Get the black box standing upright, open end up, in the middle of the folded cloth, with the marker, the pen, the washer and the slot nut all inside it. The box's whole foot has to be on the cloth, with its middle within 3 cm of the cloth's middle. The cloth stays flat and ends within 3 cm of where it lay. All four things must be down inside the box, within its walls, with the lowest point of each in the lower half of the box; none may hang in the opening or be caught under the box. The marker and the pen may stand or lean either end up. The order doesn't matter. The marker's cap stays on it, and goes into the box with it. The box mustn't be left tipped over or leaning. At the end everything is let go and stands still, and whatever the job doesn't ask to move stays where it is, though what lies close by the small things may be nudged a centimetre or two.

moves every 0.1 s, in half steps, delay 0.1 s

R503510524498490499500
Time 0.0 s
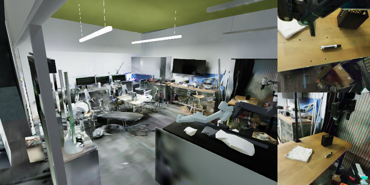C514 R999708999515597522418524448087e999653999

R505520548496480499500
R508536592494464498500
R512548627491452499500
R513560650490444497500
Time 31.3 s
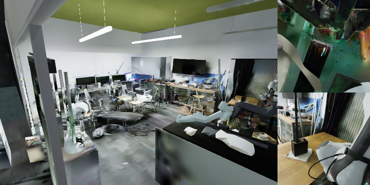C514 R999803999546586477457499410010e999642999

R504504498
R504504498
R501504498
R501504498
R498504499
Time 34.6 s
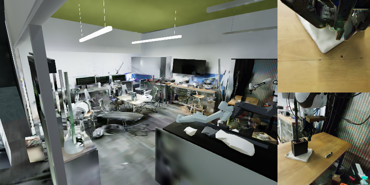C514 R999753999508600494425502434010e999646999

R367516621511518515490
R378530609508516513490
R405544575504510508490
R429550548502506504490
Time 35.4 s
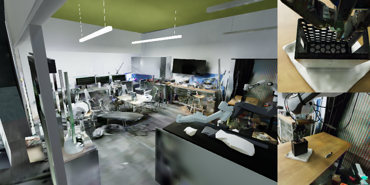C514 R999764999501600499419501441010e999657999

R480480490
R481484489
R485488487
R488492486
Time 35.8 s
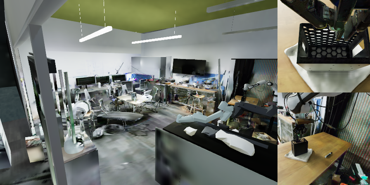C514 R999762999500600500419500441010e999658999

R495496489
R500498493
R505498496
R507498497
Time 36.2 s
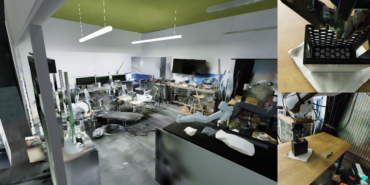C514 R999762999500600500419500441010e999658999

R507498497
R506498499
R504498498
R503498500
hold
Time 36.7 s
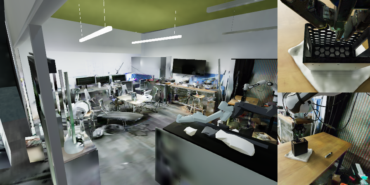C514 R999762999500600500419500441010e999658999

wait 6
R498516499
R498532499
R498560499
R497586500
R495606504
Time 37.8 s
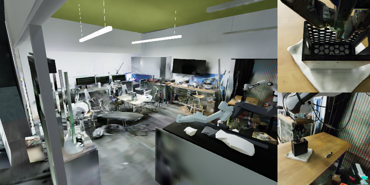C514 R999765999502600499419501441010e999659999

R491614506
R490602507
R491588509
R491564509504502505490
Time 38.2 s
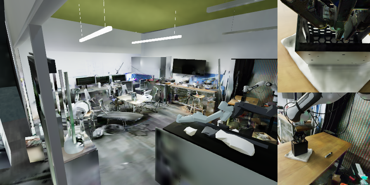C514 R999779999502600498419500441010e999662999

R493550507505502503490
R494536508505502503490
R493530507505500503490
R494524508505500503490
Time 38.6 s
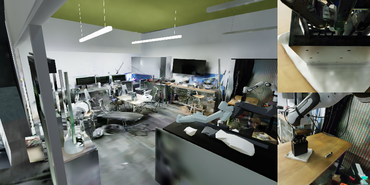C514 R999784999502600498419500441010e999664999

R494520508505500503490
R494518508505500503490
R494516508505500503490
R497514505
